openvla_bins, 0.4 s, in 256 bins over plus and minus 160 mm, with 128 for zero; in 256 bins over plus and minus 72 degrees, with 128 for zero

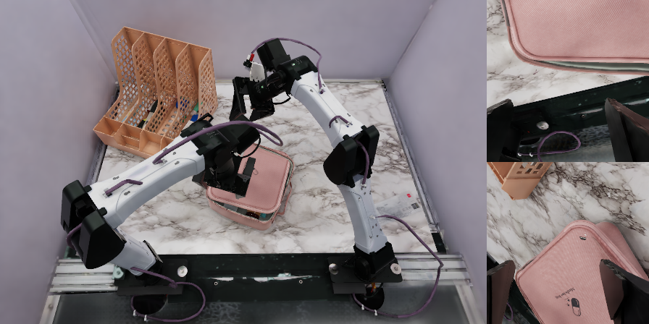R -3 -145 841, -64 22 74, 74 -9 67, 80. L -55 71 735, 6 29 95, 95 26 -14, 88. Camera 854, 0 -49 -87

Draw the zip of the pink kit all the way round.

129 127 129 128 128 128 229 127 129 128 128 128 128 255
